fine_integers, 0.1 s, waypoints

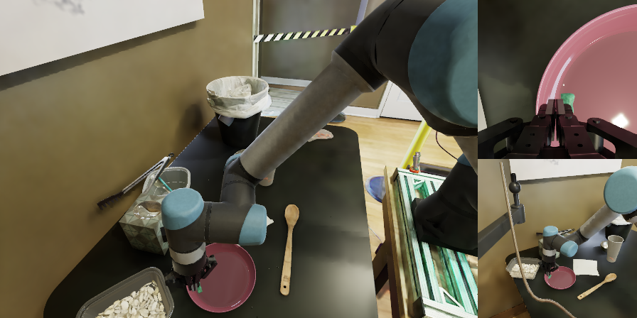R 577 361 33, 6 5 -100, -66 -75 -8, 2. Camera 346 562 637, 33 -73 -60, -92 -39 -3
57713,36099,3294,-28740,10894,-529,197

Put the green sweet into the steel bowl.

57463,36031,3023,-28730,10849,-483,172
